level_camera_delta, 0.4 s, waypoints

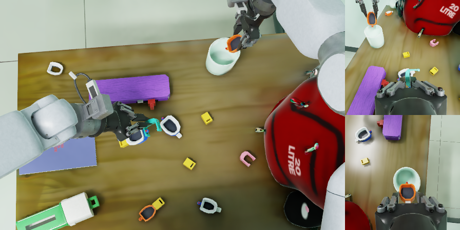R 173 1103 529, -17 98 -4, -18 1 98, 42. L -60 1100 305, 62 76 19, 30 -1 -95, 11. Camera 1229, 0 96 28, 100 0 0

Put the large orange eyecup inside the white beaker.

R468509494501499500458 L500500501499501500489
